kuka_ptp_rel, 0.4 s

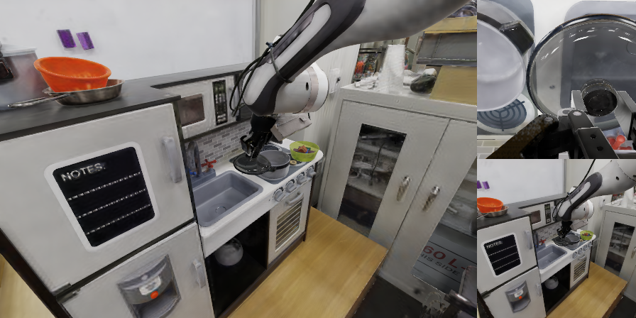R joints 11 33 -17 -102 22 151 -23, 742 -50 200, 34 3 -94, -4 100 1, 30. Camera 300 385 530, 67 -56 -49, -66 -75 -4

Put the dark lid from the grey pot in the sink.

PTP_REL {A1 3.09, A2 7.14, A3 0.72, A4 7.13, A5 0.08, A6 -0.82, A7 5.22}
GRIP(0.0)
